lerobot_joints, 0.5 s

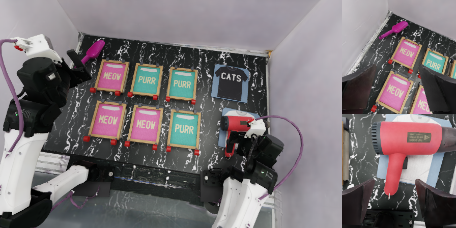R joints -28 30 30 -51 -20 -21, 164 -344 108, 68 1 -73, 1 -100 0, 87. L joints -11 69 83 -40 -28 -17, 340 306 347, 87 31 -39, 36 -93 6, 87. Camera 38 -43 856, 30 0 -95, 4 -100 1
{"right_j1.pos": -28.1, "right_j2.pos": 30.5, "right_j3.pos": 29.7, "right_j4.pos": -50.6, "right_j5.pos": -20.3, "right_j6.pos": -21.0, "right_grip.pos": 100, "left_j1.pos": -10.9, "left_j2.pos": 68.5, "left_j3.pos": 83.0, "left_j4.pos": -40.4, "left_j5.pos": -27.8, "left_j6.pos": -16.5, "left_grip.pos": 100}

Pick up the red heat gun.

{"right_j1.pos": -24.1, "right_j2.pos": 33.8, "right_j3.pos": 19.8, "right_j4.pos": -36.6, "right_j5.pos": -17.6, "right_j6.pos": -17.7, "right_grip.pos": 100, "left_j1.pos": -10.9, "left_j2.pos": 68.5, "left_j3.pos": 83.0, "left_j4.pos": -40.4, "left_j5.pos": -27.8, "left_j6.pos": -16.5, "left_grip.pos": 100}
